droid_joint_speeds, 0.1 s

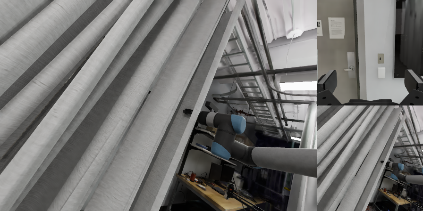R joints -225 -81 90 -188 -59 0, 656 -279 655, 97 -23 -1, -23 -97 0, 85. Camera 305 380 486, 66 -73 20, -73 -55 41

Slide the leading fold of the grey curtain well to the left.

[0.10, -0.06, 0.06, -0.01, -0.10, 0.00, 0.00]
